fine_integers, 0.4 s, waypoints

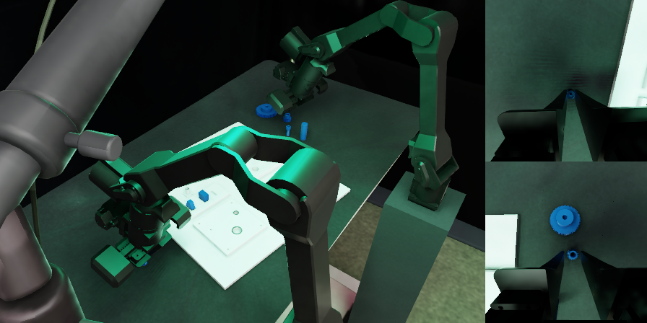R 419 -331 42, 43 -9 -90, -19 -98 0, 26. L 368 263 34, 30 1 -95, 3 -100 0, 10. Camera -68 533 652, 46 -62 -63, -80 -60 0
41908,-33059,4186,30059,-2955,6852,2576,36843,26256,3351,-30985,-502,-4742,973

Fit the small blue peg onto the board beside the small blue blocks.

41911,-33053,4204,30054,-2960,6867,2601,42996,12432,5428,-31232,1911,-4712,0
